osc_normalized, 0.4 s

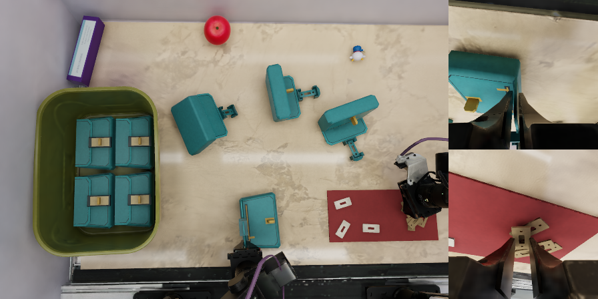R 240 -345 23, -3 0 -100, 35 -94 -1, 20. L 152 117 64, 7 -8 -99, -7 99 -9, 3. Camera 307 199 870, 12 -4 -99, -1 -100 4

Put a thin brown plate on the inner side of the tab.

[-0.011, 0.262, 0.148, 0.158, -0.273, 0.116, 1.00, 0.000, 0.000, 0.000, 0.000, 0.000, 0.000, 1.00]
